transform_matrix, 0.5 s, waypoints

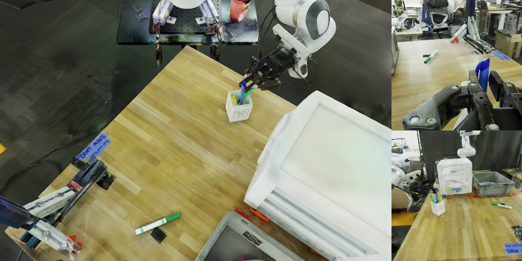R 520 192 169, 59 -80 -13, -80 -60 0, 16. Camera 1053 33 906, -46 1 -89, 0 100 1
matrix: 0.076 -0.802 0.592 0.520 -0.105 -0.597 -0.795 0.192 0.992 -0.002 -0.130 0.169; gripper: 0.016

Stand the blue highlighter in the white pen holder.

matrix: 0.075 -0.809 0.584 0.522 -0.113 -0.588 -0.801 0.196 0.991 -0.006 -0.136 0.142; gripper: 0.000
